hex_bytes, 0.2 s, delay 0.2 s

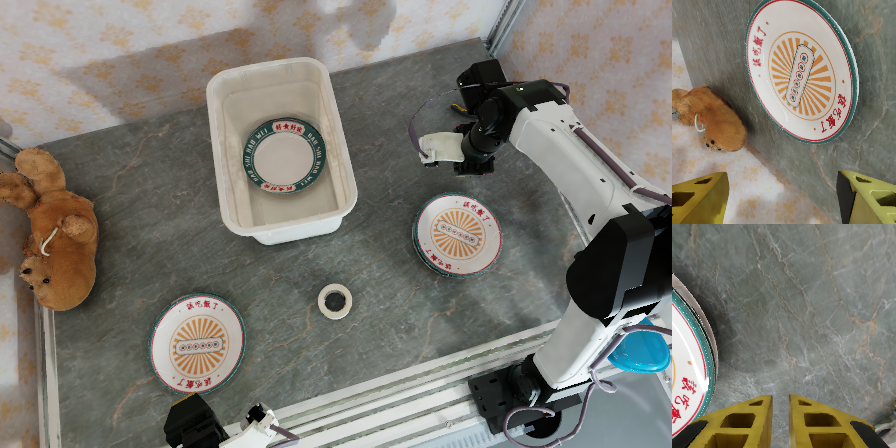R 257 664 336, 4 99 13, 1 -13 99, 8. L -199 599 -104, -42 69 60, 25 72 -65, 56. Camera 753, 0 95 30, 100 0 0

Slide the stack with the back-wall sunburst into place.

80081B83F81B7FF7FAEB9800800800800800800670
